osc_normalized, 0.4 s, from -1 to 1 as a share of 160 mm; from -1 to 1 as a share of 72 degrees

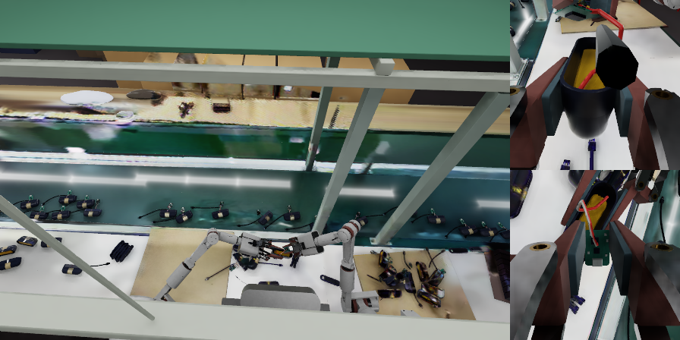R 392 -72 186, 17 54 -82, 86 33 40, 18. L 392 -45 139, -8 -94 -34, -100 9 -1, 28. Camera -102 39 1289, 65 4 -76, 6 -100 0

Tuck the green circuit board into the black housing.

[-0.020, 0.003, 0.001, 0.080, 0.049, -0.139, 0.70, 0.000, 0.000, 0.000, 0.000, 0.000, 0.000, 1.00]
